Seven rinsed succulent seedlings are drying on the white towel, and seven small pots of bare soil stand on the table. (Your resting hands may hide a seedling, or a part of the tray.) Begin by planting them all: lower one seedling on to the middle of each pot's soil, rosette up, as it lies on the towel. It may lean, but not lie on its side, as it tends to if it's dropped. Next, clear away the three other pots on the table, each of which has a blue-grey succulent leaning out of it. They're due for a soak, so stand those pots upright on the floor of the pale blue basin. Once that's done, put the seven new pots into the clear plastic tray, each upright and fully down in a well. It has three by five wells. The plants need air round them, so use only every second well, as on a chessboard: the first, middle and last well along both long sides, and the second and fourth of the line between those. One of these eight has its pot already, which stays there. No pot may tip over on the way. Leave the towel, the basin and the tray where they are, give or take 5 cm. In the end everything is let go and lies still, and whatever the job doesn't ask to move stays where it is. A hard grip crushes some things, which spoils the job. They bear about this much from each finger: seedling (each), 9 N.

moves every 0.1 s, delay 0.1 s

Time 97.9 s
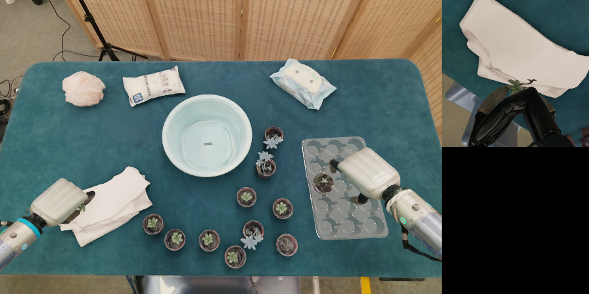C568 R571671294477597487452500588066e607571223 L405691286520597484561500579020e381592210

L535495495500506499500
L532496495500505499500
L532497494500505500500
L533498494499506499500
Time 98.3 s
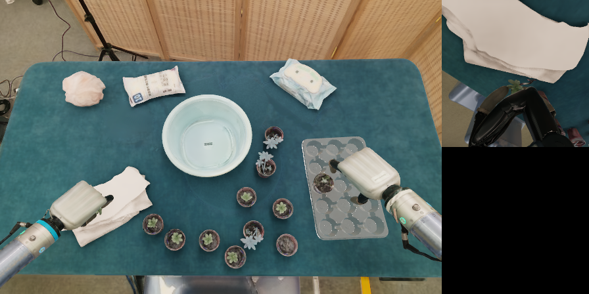C568 R571671294477597487452500588066e607571223 L419690283518597483568500573020e380592209

L534499495499506499500
L534499495500506500500
L535499494500505499500
L533500494500505499500
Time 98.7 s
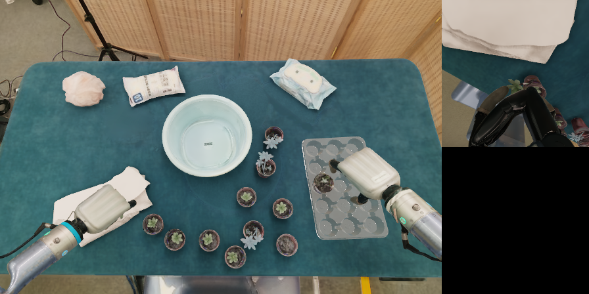C568 R571671294477597487452500588067e607571223 L433689281516597481575500566020e381595209

L535500494499505499500
L534500495499506499500
L534500495499506499500
L534500495500506500500
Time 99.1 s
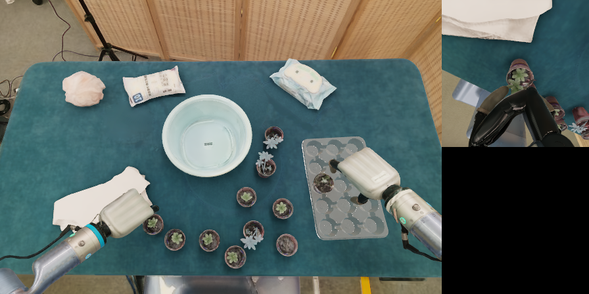C568 R571671294477597487452500588067e607571223 L447689278514597479581501559020e382603208

L535499494500505499500
L533500494499505499500
L534500495499506499500
L534499495500506500500
